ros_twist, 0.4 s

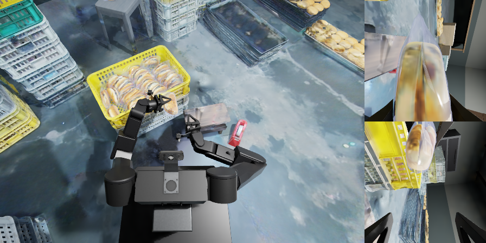R 391 -84 474, 95 31 -6, 9 -10 99, 76. L 516 33 471, 37 -86 -34, 13 -32 94, 47. Camera -126 -44 1445, 46 0 -89, -1 -100 0

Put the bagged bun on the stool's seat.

right_twist: {linear: {x: 0.000, y: 0.000, z: 0.000}, angular: {x: 0.00, y: 0.00, z: 0.00}}
right_gripper: {position: 0.076}
left_twist: {linear: {x: -0.032, y: -0.108, z: -0.016}, angular: {x: -0.29, y: 0.01, z: -0.08}}
left_gripper: {position: 0.046}
